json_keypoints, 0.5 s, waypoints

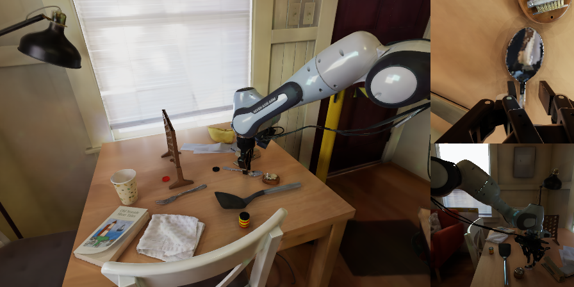R 693 -251 22, -3 0 -100, -2 100 0, 33. Camera 422 516 584, 42 -78 -47, -89 -45 -6
{"arm": {"points": [696.6, -250.3, 141.7, 693.3, -277.0, 21.8, 692.5, -224.4, 21.6]}}

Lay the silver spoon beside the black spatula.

{"arm": {"points": [699.6, -253.5, 139.1, 699.4, -280.6, 19.2, 698.5, -227.5, 19.0]}}
